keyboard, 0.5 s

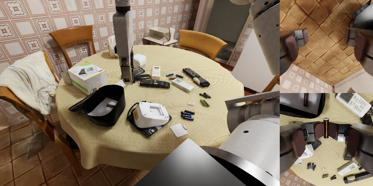R -48 342 509, 2 100 3, 10 -3 99, 17. L -613 519 26, 7 100 -4, 99 -7 -8, 102. Base. Head -38 39. Camera 451, 0 63 78, 100 0 0

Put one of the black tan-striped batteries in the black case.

R> a22 r7 s14 e3 x1
